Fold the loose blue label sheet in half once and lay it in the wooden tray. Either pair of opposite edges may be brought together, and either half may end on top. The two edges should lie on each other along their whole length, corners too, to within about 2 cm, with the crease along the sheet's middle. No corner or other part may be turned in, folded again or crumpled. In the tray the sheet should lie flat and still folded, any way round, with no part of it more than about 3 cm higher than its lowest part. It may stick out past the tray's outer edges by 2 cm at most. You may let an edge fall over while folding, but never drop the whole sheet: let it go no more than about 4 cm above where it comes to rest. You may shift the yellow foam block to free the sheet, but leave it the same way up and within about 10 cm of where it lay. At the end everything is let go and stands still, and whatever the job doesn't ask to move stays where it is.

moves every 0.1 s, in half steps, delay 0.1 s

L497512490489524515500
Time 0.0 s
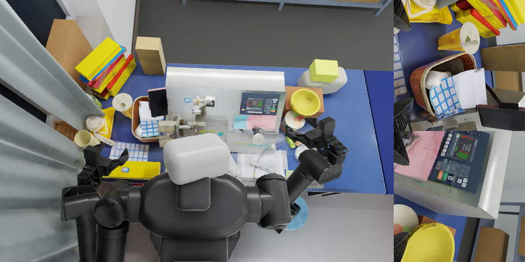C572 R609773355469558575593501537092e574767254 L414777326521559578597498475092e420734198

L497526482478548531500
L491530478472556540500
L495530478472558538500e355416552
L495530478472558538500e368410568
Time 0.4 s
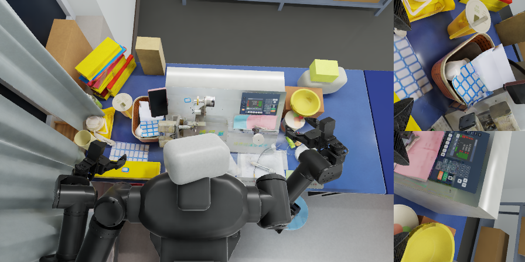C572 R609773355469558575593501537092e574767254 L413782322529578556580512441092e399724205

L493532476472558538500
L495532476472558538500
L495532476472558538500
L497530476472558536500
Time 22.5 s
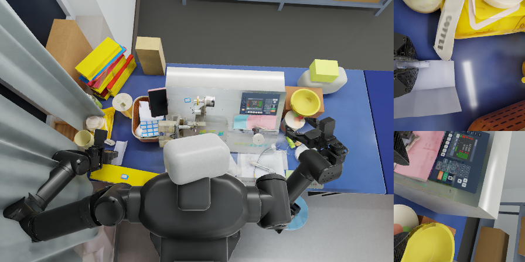C572 R609773355469558575593501537092e574767254 L396824328506593537599500483008e369711245

L498500498500500500493
L498500500500498500493
L502476500
L506452502
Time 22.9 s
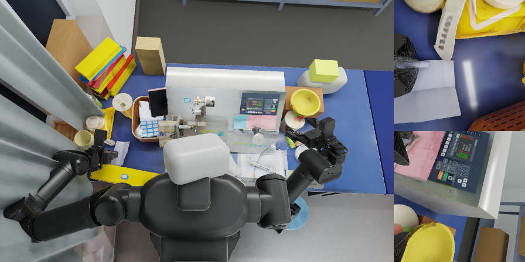C572 R609773355469558575593501537092e574767254 L396823327506593536599500484008e369711243

L507424510502500504493
L501410512502498508493
L499402516505498510493
L497400518507498510493
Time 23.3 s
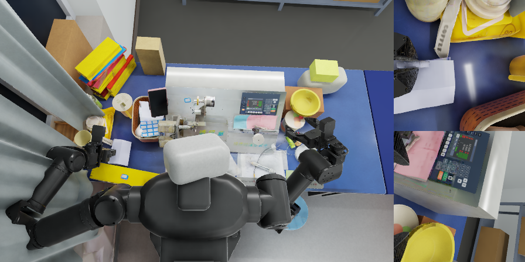C572 R609773355469558575593501537092e574767254 L396807328502593536599504485008e370710240

L497400518507496510493
L497400518505496512493
L497400518505498512493
L495400520505498510493
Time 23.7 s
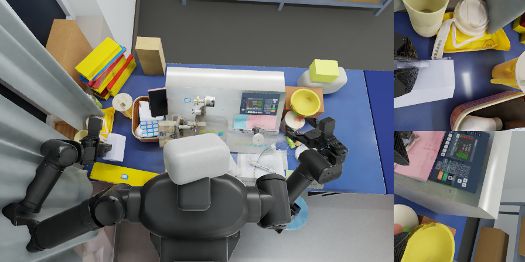C572 R609773355469558575593501537092e574767254 L396788329494593537599511488008e370708239

L495440514504500506493
L495480510
hold
hold
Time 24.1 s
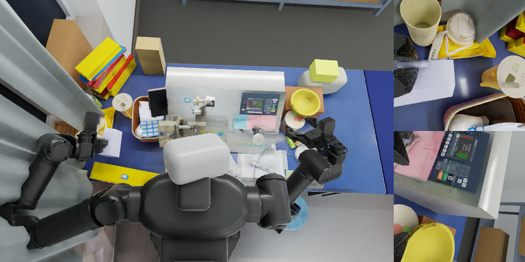C572 R609773355469558575593501537092e574767254 L396780331492592538598514489008e369706241

hold
L484454507500496506493
L469410514501492510493
L445396527505492514493
L435402526505492514493
L429434520503494512493
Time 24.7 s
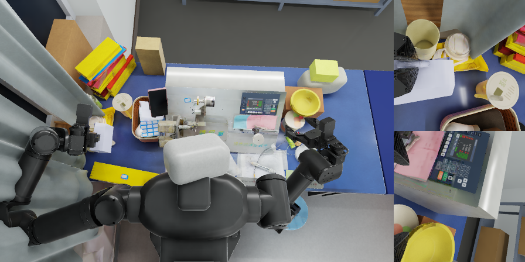C572 R609773355469558575593501537092e574767254 L387762333483591537598521494008e368703245

L427464518503496510493
L429478514502498508493
L457484510
L455492511500498504493e498486500
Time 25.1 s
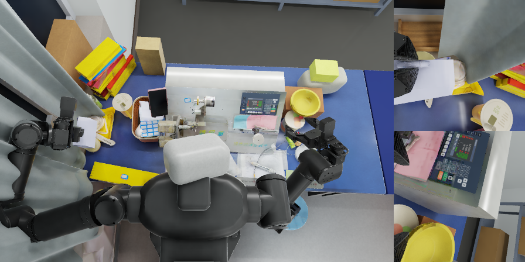C572 R609773355469558575593501537092e574767254 L374756336477589538596527495008e367701246

L439498512500500506493e498488502
L426496508500500508493
L454496507
L454498507502498504493
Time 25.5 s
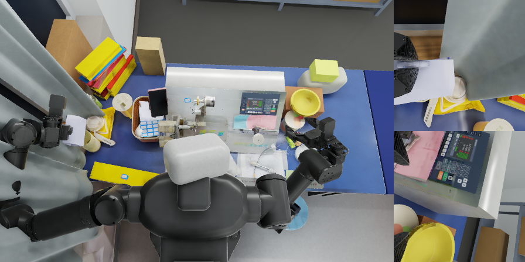C572 R609773355469558575593501537092e574767254 L362756338474588539595531495008e367700247

L438502508500498506493
L430500510500498506493e500488494
L456498506
L462514504500500504493
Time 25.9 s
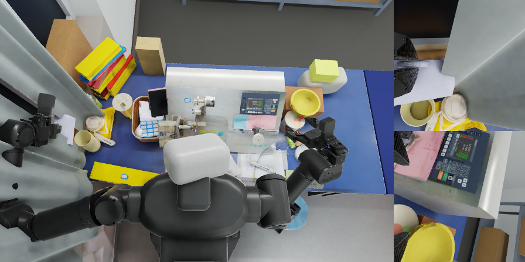C572 R609773355469558575593501537092e574767254 L351756339470587538594534496008e367700246

L450534507
L446546503500500504493e503486482
L470530500e501478488
L483542491
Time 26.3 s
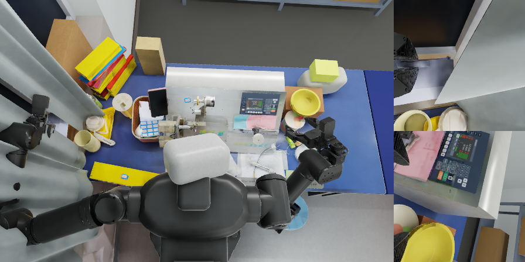C572 R609773355469558575593501537092e574767254 L341763340467586539593537496008e367699244

L486560499498500498493
L487574491
L492552492
L494544494498500496493
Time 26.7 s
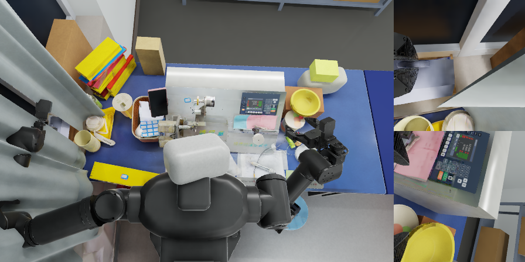C572 R609773355469558575593501537092e574767254 L339773341468587539593536495008e368698243

L492540498
L494540494
L498532496
L496524498
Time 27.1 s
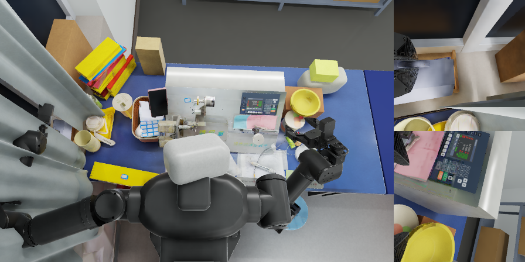C572 R609773355469558575593501537092e574767254 L338780341470587539594535495008e368698243

L496520500
L496516500
L498514498
L498512498
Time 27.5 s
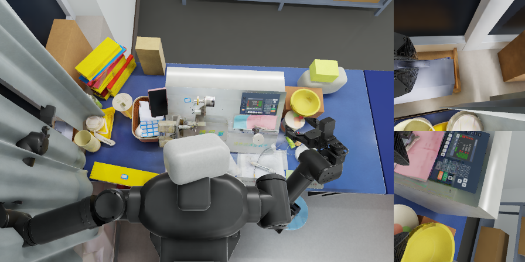C572 R609773355469558575593501537092e574767254 L338783341470587539594535495008e368698244

L498512498
L496512500
L496510500
L496506500
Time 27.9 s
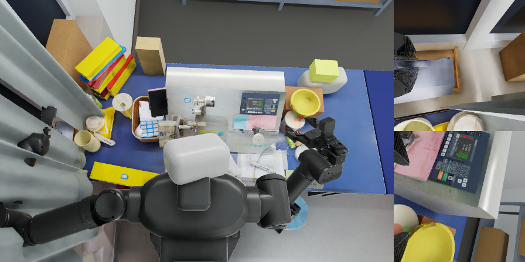C572 R609773355469558575593501537092e574767254 L338785340470587539594534495008e367699244

hold
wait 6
L492528506500500502493
L487556513500502506493
L490558503498502506493
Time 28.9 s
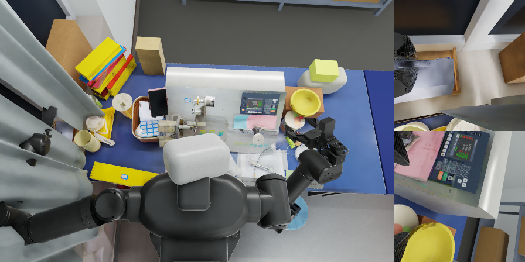C572 R609773355469558575593501537092e574767254 L336791343468586540593537495008e367699247

L484558501498500506493
L472562508498500506493
L480548501
L470540498
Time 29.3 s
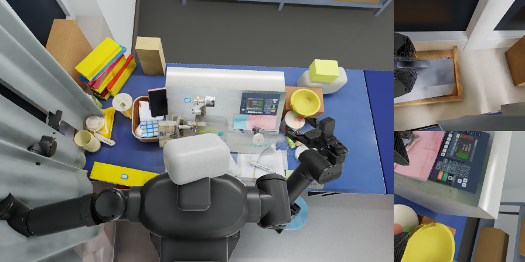C572 R609773355469558575593501537092e574767254 L332801344465585539591540494008e367700252

L458542500
L450550497
L456548495
L472532496
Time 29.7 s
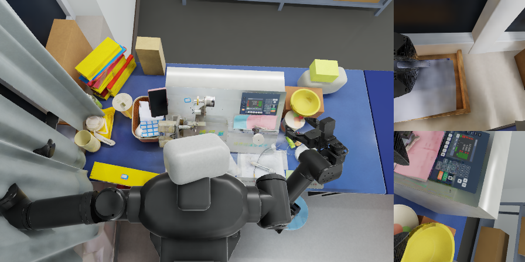C572 R609773355469558575593501537092e574767254 L323810345465585540591540494008e366700258

L480528495
L484528499
L484528495
L486522497
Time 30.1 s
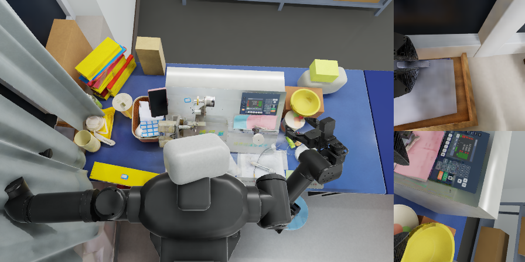C572 R609773355469558575593501537092e574767254 L319815345465585539591541495008e367701263

L492514498
L496514498
L500514498
L500514496
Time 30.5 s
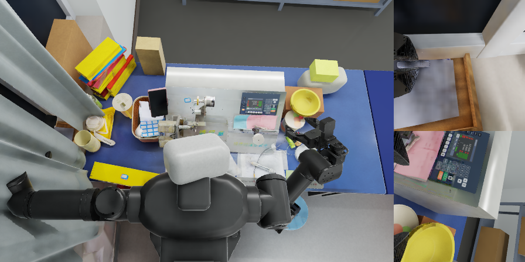C572 R609773355469558575593501537092e574767254 L318818345465585539591541494008e367702266

L500512498
L500512498
L500512498
L498510498
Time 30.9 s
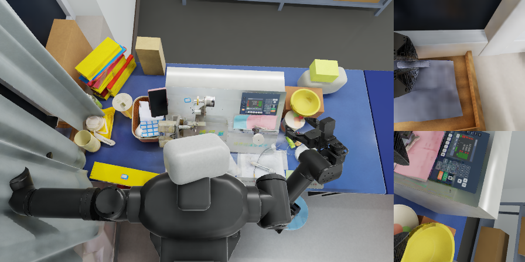C572 R609773355469558575593501537092e574767254 L318820345465585539591540494009e367702267

L498506498500500500514
L500502498500500500511
L502500498500500500509
hold
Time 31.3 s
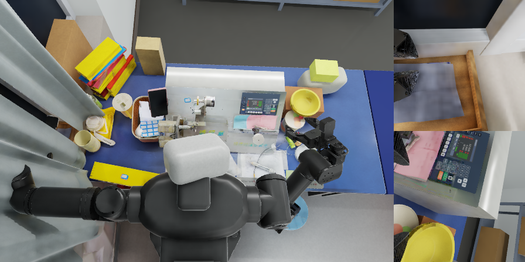C572 R609773355469558575593501537092e574767254 L317821345465585539591541494018e367702268

hold
hold
hold
hold
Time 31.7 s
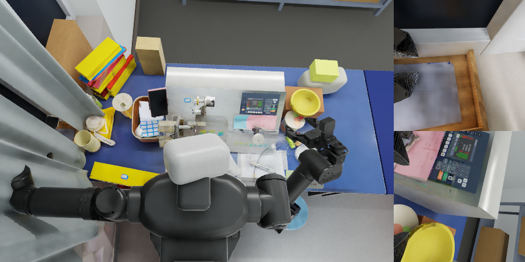C572 R609773355469558575593501537092e574767254 L318821344465585539591541494018e367702265

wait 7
L514458499
L528416498
L543394510508500498512
L553396509510502495512
L556400503510504495520
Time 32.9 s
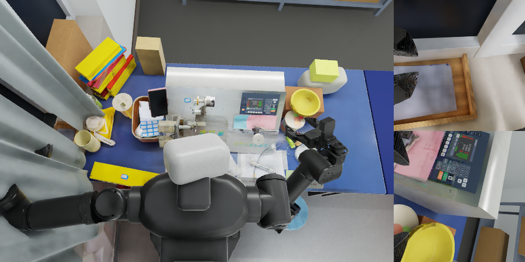C572 R609773355469558575593501537092e574767254 L324806343465585539591541494024e367700254

L556400501508504496514
L562404498508502496521
L568408500508502496515
L582426495512504491518
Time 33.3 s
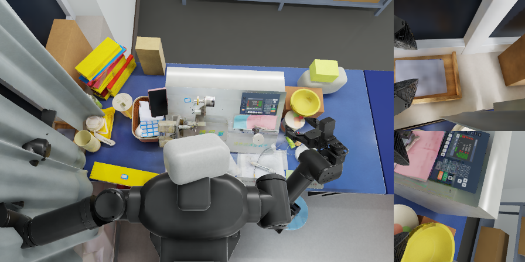C572 R609773355469558575593501537092e574767254 L337785341468584543592538494049e369700240

L592440495515506489512
L599464484515504487514
L603478484517504485510e527530440
L607488482515504483513e531534440
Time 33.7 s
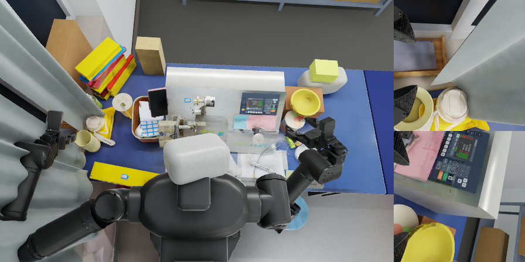C572 R609773355469558575593501537092e574767254 L357776339477581554595530495065e373702229

L611492484515504483509
L611492484517506483512
L611494480515504483509
L611494480513504483513
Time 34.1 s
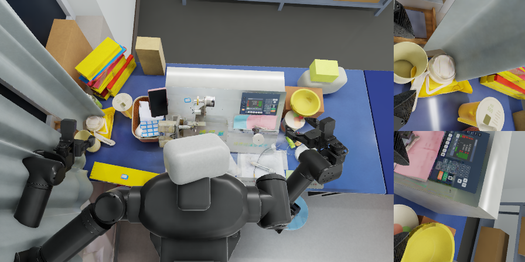C572 R609773355469558575593501537092e574767254 L379774335488577563598519495078e380708217

L611494482515506483509
L609494482515504483512
L611496480513504481508
L589498483511502487505
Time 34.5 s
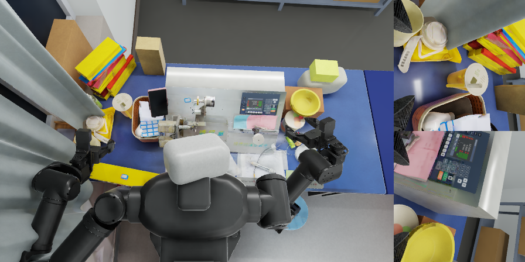C572 R609773355469558575593501537092e574767254 L401772332498570572599509494090e388712208

L569502484510502491500
L539504490504502496500
L518504493
hold
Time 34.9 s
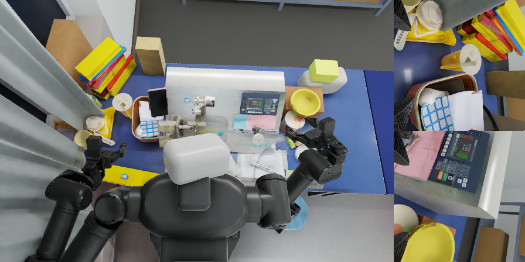C572 R609773355469558575593501537092e574767254 L409772330501567574600506494092e393713203

hold
hold
hold
hold
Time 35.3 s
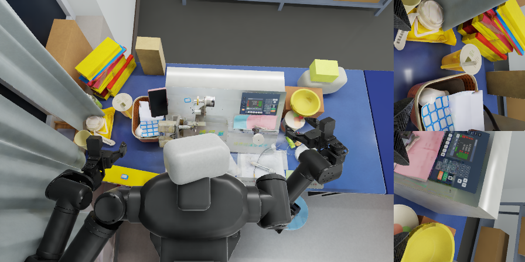C572 R609773355469558575593501537092e574767254 L410772330501567574600506493092e393713203

hold
hold
hold
hold
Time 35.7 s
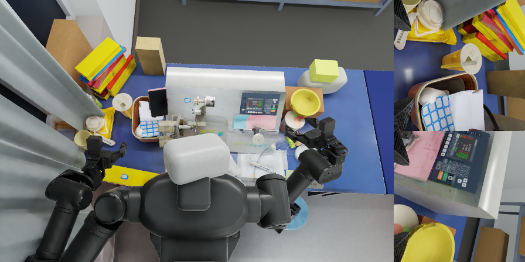C572 R609773355469558575593501537092e574767254 L410772330501567574600506493092e393713203

hold
hold
hold
hold
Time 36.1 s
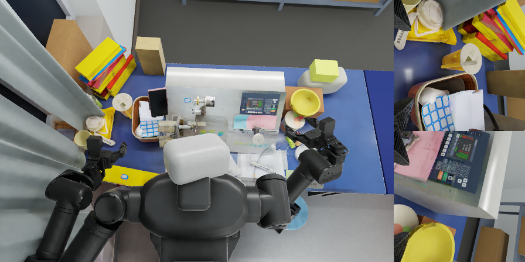C572 R609773355469558575593501537092e574767254 L410772330501567574600506493092e393713203

done
